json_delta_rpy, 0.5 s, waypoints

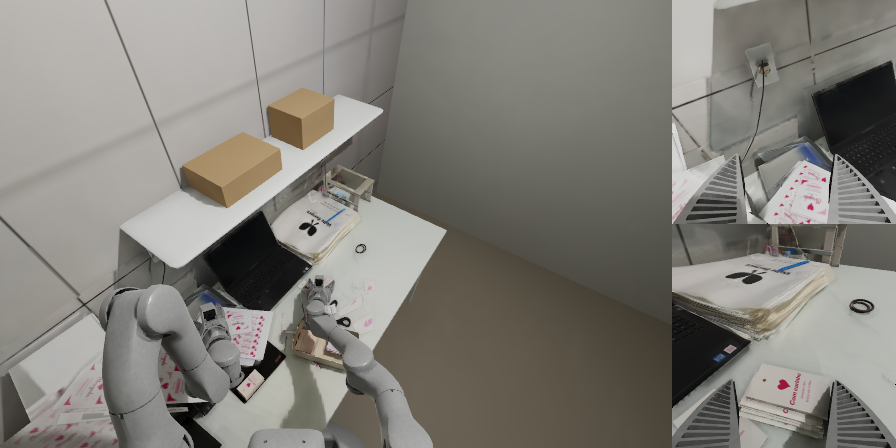R 797 -40 26, 83 -6 -56, -7 -100 0, 103. L 469 353 328, 70 52 -49, 49 -85 -20, 99. Camera -63 -61 1311, 70 -3 -72, -1 -100 3

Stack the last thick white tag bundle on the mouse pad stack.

{"right": {"position": {"x": -8.1, "y": 0.3, "z": -7.8}, "rotation": {"roll": 0.0, "pitch": 0.1, "yaw": -0.1}, "grip": 0.87}, "left": {"position": {"x": -0.1, "y": 0.0, "z": 0.2}, "rotation": {"roll": 0.0, "pitch": 0.0, "yaw": -0.1}}}
